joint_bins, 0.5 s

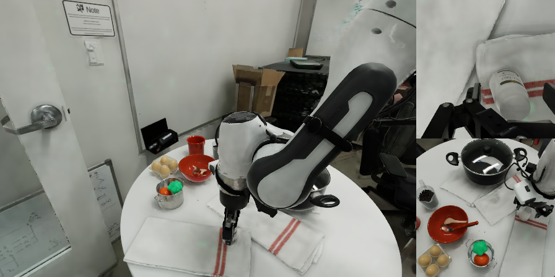R joints 12 54 2 -98 -5 151 0, 621 157 46, -3 0 -100, -30 95 0, 72. Camera 454 509 533, 51 -73 -46, -81 -58 1

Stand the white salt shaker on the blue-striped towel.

128 132 128 130 128 130 128 218
